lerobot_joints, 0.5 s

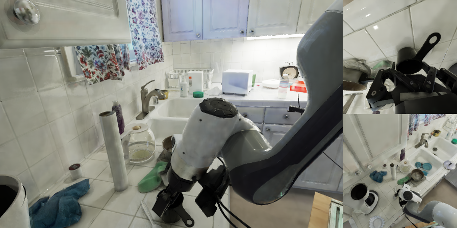R joints -24 -7 56 -149 -16 167 41, 452 273 40, 40 6 -91, -13 99 1, 83. Camera 160 547 469, 64 -68 -36, -74 -67 -6
{"j1.pos": -23.6, "j2.pos": -7.2, "j3.pos": 56.1, "j4.pos": -148.9, "j5.pos": -16.2, "j6.pos": 166.6, "j7.pos": 41.5, "grip.pos": 100}

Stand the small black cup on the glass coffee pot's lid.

{"j1.pos": -23.8, "j2.pos": -7.5, "j3.pos": 56.4, "j4.pos": -148.9, "j5.pos": -16.9, "j6.pos": 166.4, "j7.pos": 42.0, "grip.pos": 48}
